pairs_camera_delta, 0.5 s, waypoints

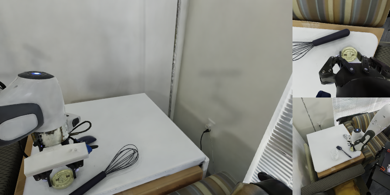R -260 254 544, -4 89 45, -89 17 -42, 65. Camera 492, 4 -89 -45

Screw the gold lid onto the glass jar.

position x=-36 y=-100 z=-6 rotation rx=+0.4 ry=-10.3 rz=-5.4 grip=-40
